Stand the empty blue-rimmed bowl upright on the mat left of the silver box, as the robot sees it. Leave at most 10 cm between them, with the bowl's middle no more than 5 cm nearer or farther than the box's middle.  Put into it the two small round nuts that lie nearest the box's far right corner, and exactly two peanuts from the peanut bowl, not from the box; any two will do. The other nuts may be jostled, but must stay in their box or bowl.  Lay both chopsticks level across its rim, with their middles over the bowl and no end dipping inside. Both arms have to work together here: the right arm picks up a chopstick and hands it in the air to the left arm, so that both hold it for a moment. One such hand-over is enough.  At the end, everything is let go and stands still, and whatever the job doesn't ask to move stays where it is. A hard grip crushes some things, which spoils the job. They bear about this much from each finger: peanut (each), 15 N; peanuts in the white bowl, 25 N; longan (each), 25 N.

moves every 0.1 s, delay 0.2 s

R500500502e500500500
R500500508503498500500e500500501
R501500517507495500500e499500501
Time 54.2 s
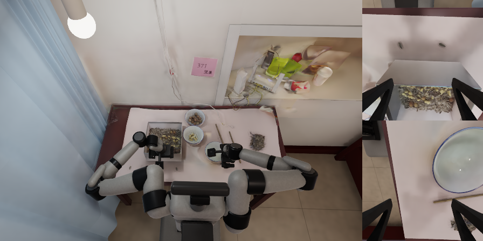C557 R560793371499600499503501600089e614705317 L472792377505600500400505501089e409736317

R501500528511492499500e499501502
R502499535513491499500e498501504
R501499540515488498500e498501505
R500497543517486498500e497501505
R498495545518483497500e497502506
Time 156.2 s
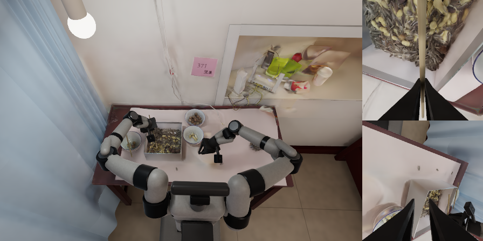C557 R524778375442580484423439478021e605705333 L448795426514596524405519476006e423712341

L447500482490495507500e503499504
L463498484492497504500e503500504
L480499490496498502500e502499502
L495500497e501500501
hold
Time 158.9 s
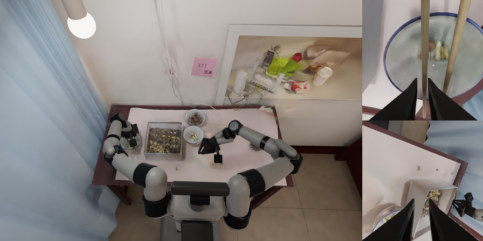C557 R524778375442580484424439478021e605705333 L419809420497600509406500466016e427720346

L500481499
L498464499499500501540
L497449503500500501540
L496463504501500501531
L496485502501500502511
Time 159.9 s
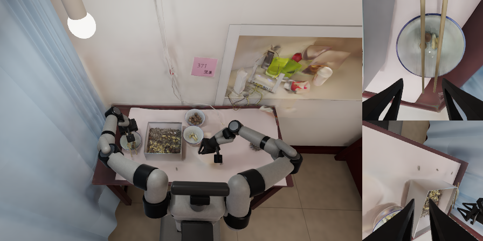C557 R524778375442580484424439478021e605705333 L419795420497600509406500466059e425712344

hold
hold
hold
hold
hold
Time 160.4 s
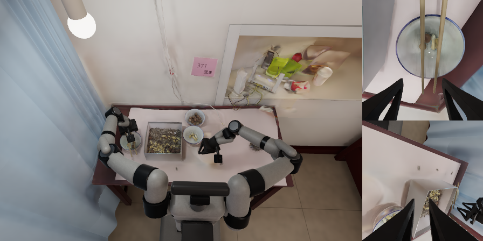C557 R524778375442580484424439478021e605705333 L419795420497600508406500466059e425712344

hold
hold
hold
hold
hold
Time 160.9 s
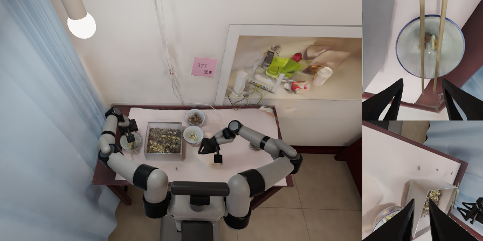C557 R524778375442580484424439478021e605705333 L419795420497600508406500466059e425712343

hold
hold
hold
hold
hold
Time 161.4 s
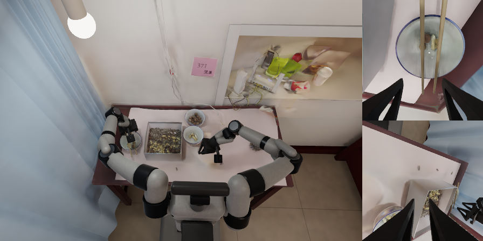C557 R524778375442580484424439478021e605705333 L419795420497600508406500466059e425712343

done
